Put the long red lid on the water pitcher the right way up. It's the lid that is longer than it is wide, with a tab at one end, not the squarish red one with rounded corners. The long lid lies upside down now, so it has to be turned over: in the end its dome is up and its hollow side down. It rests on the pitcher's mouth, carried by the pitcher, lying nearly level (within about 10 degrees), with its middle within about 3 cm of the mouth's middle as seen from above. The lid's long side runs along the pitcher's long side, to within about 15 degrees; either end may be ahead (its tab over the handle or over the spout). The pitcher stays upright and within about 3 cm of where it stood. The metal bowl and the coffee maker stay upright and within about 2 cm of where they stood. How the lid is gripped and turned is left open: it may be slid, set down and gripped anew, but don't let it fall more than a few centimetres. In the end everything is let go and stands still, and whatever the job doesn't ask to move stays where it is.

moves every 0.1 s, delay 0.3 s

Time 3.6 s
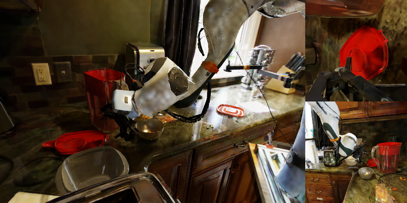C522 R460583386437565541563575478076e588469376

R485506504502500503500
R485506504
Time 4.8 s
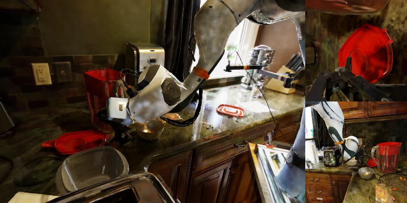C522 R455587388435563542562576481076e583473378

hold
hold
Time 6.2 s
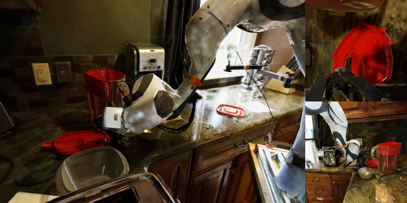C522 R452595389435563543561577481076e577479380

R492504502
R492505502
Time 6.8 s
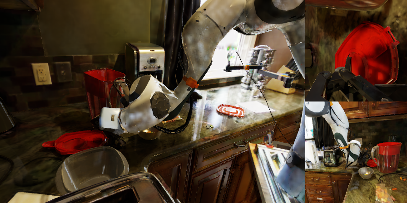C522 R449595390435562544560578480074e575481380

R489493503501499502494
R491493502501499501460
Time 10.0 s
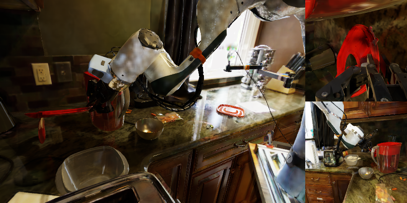C522 R445558390439573529557567452014e590469379

R520458494487501497490
R519463497491501497490
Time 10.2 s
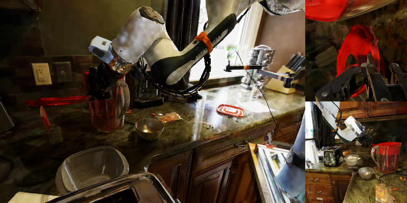C522 R447550389439576524557563446014e595465377

R518480498496500497490
R515492498499500497490
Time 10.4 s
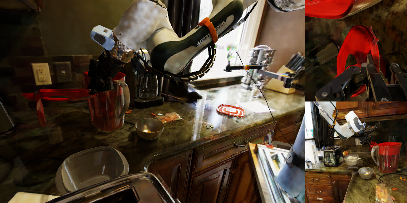C522 R448542388440578517556557440014e598463376

R513500499
R511503499
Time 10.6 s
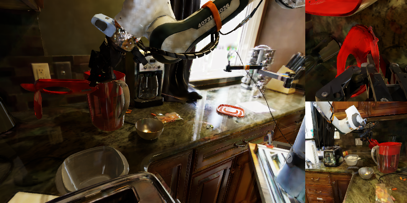C522 R449537388440579515556554437014e601462375

R511502499
R510501499
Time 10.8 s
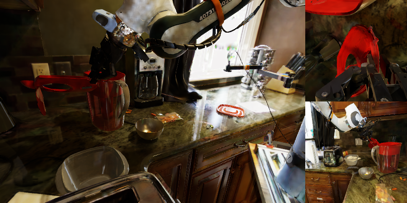C522 R450537388440579515556554437014e601462374

R509500500
R507499500
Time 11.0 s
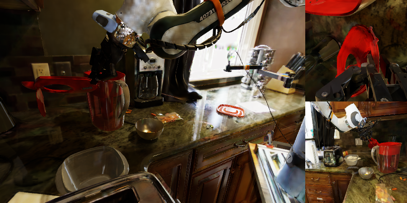C522 R450537388441579515556554437014e602461374

R504499500
R502499500
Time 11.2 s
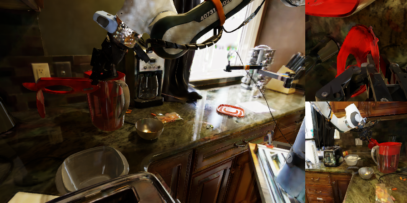C522 R451538388442580515557553437014e602461374

hold
hold
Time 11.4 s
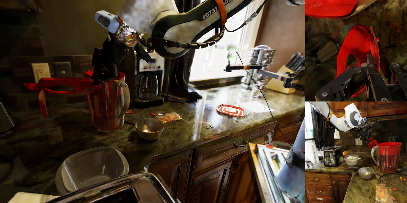C522 R452537388442580515557553438014e603461373

hold
hold
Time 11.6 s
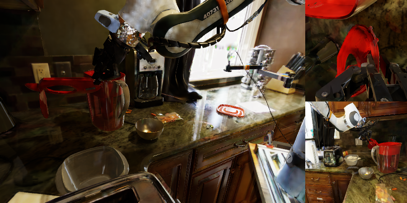C522 R453537388442580515557554438014e603461373

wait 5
R499496501498499501490
R500492502496499501490
R502481505492499502490
R504471508489499503490
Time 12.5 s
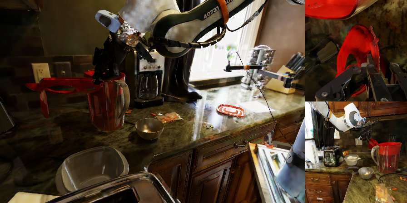C522 R453537388442580515557553438014e603461373

R507460511485499505490
R510454513482498506490
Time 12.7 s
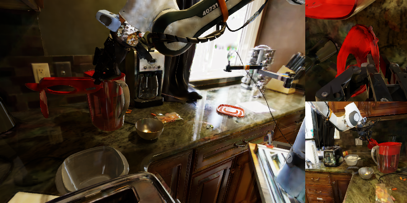C522 R453536388442581511558550436014e604460373

R511456514480498508490
R511460514480498510490
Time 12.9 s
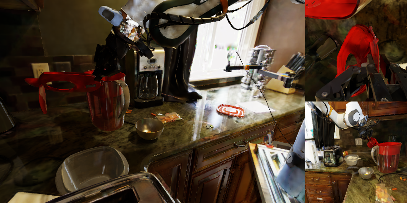C522 R453532389440580504557546432014e606459371

R511470514480499512490
R511478514480500513490
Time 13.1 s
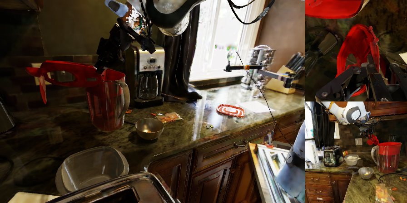C522 R455525392437577494556540427014e608458369

R511484516481500514490
R513488519481501514490
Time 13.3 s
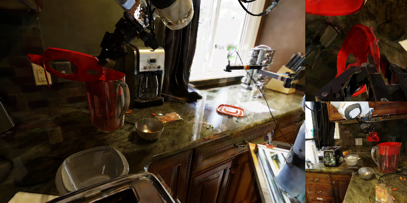C522 R457520393432572485554534423014e610458367

R514491520481501514490
R515492520481502514490
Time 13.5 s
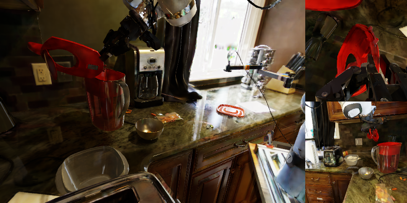C522 R457517395427564476552529420014e612457366

R516494519480503513490
R516496518480504512490
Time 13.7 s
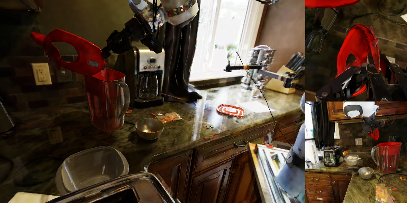C522 R459515397422555470549524416014e612457367

R516498517479505511490
R516500516478506510490
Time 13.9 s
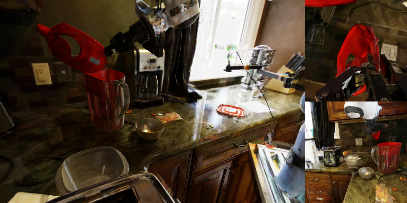C522 R460514399418545465547518414014e613457367

R516502516478506508490
R516504516477507508490
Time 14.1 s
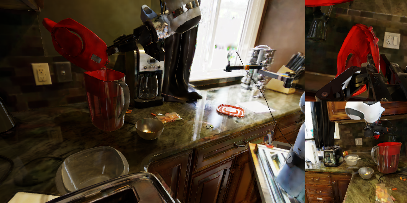C522 R461513402414535462544511411014e613457368

R515505516477507507490
R515506516476507507490
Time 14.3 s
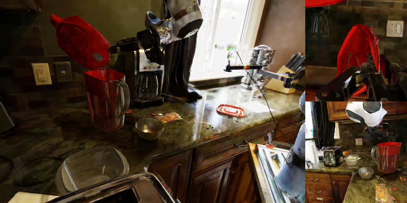C522 R463513404411525461541502409014e614457369

R515507516476506507490
R514507516476506507490
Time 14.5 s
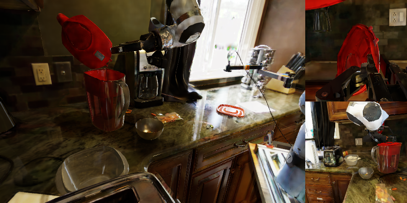C522 R464513406409516462538493408014e614457369

R513509516475505506490
R512510515474504505490
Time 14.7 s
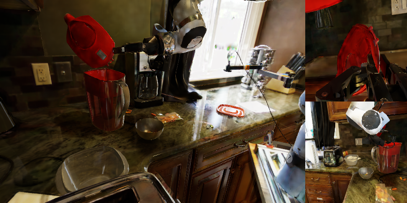C522 R466513408407508463535483408014e614457370

R511510513472502503490
R510510513471500501490
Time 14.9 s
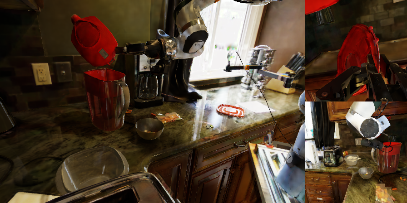C522 R468513410406500466533474409014e614457371

R509510512471497500490
R508511511470496499490
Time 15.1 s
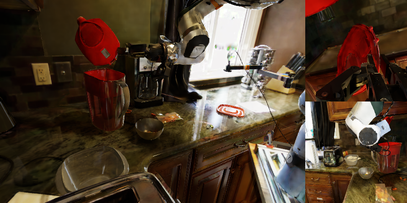C522 R469513411405492468532464412014e614457372

R508511511470495498490
R507512510469494498490
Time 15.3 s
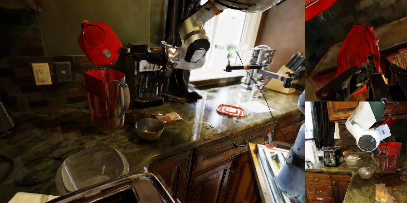C522 R470514413406487469533453418014e613458374

R507512510469494498490
R507512510469494498490
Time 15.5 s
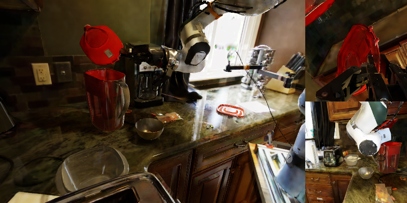C522 R471515414406483470535443426014e613458376

R508513510469494498490
R508513509469494498490
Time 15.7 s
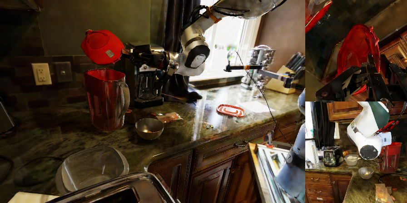C522 R472515415407479470536433436014e612459378

R508513509469494498490
R508512509469493498490
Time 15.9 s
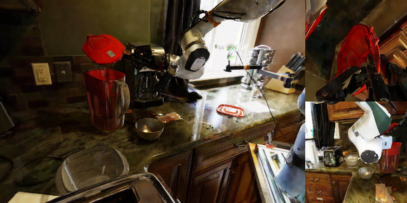C522 R472516416408475471538424446014e611460381

R506511506477494498490
R506511507477495498490
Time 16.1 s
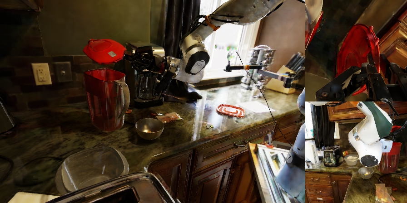C522 R473517418408471473538418458014e611460383

R506511507475494498490
R506510505480495498490
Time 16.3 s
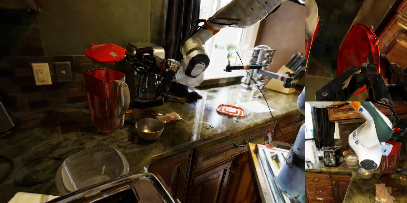C522 R474518419409468474539413470014e610461384

R506510504481495498490
R506510505481495498490
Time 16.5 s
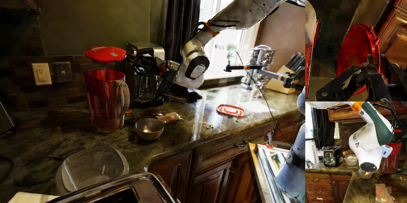C522 R474518420409466476540411479014e610461386

R505509504483496498490
R505510503486496498490
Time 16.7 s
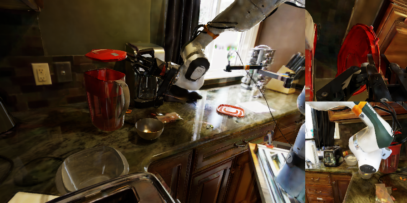C522 R475519420410464477540409486014e609462386

R504509502490497498490
R504508501492497498490
